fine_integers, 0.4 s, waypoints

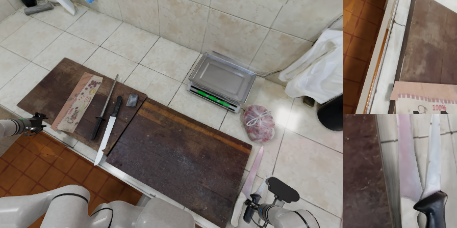R 264 -280 90, 11 -2 -99, -13 -99 0, 33. L 139 685 168, 33 34 -88, 88 21 42, 32. Camera 130 24 927, 38 20 -90, 47 -88 0
26387,-27984,8956,31217,-2041,1670,3345,13940,68532,16806,17864,23907,7563,3203

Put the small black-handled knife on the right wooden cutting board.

27251,-19321,8797,31273,-2367,1705,0,13954,68511,16800,17852,23916,7561,3162
